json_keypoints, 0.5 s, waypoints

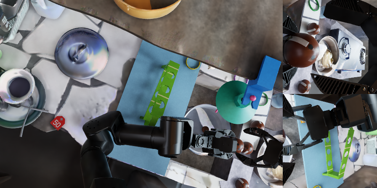R 327 -152 469, 7 78 -63, 99 -13 -5, 82. L 316 -170 385, 18 -84 -51, -98 -19 -2, 60. Camera 217 299 1380, 16 -7 -98, 33 -94 12
{"right": {"points": [318.9, -245.3, 544.4, 276.8, -145.6, 471.7, 377.8, -158.7, 466.7]}, "left": {"points": [294.1, -69.3, 446.7, 276.5, -177.7, 384.1, 354.7, -162.2, 386.0]}}

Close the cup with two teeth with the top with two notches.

{"right": {"points": [387.1, -179.8, 502.2, 367.1, -55.2, 534.9, 460.9, -72.4, 499.5]}, "left": {"points": [294.1, -69.3, 446.7, 296.6, -173.7, 384.6, 334.5, -166.2, 385.5]}}
